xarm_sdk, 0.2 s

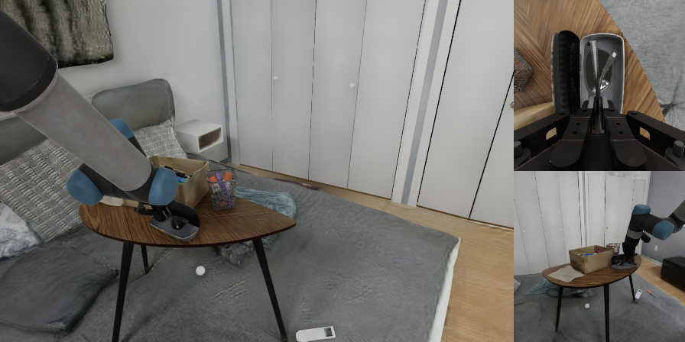R 635 -13 72, 35 -18 -92, -82 42 -39, 6. Camera -159 -383 566, 91 12 -40, 13 -99 -1
arm.set_servo_cartesian([634.9, -12.8, 72.4, -156.8, 0.1, -117.0])
arm.set_gripper_position(62)

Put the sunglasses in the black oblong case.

arm.set_servo_cartesian([639.3, -16.2, 53.1, -158.5, 0.2, -116.7])
arm.set_gripper_position(0)
